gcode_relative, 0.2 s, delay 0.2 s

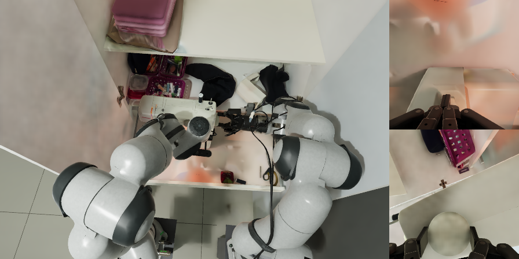R 523 -46 203, 4 100 0, -37 2 -93, 62. L 444 37 136, 27 0 -96, 1 100 0, 0. Camera 7 35 1168, 42 2 -91, 9 -100 2

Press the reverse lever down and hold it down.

T1 G91 G1 X0.0 Y0.0 Z0.0 A-0.1 B-1.5 C0.1 S89.6
T2 G91 G1 X-0.5 Y0.3 Z-4.5 A0.0 B0.0 C0.0 S0.3
